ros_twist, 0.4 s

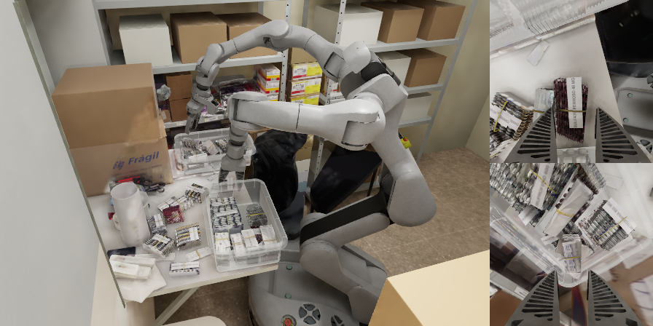R 671 -341 176, 34 -10 -94, 28 96 0, 55. L 438 -88 41, 15 -4 -99, -98 -14 -15, 73. Camera 219 1010 932, 11 -82 -56, -99 -14 0

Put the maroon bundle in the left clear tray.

right_twist: {linear: {x: 0.000, y: 0.000, z: 0.000}, angular: {x: 0.00, y: 0.00, z: 0.00}}
right_gripper: {position: 0.056}
left_twist: {linear: {x: 0.002, y: -0.002, z: -0.014}, angular: {x: -0.01, y: -0.01, z: 0.00}}
left_gripper: {position: 0.073}
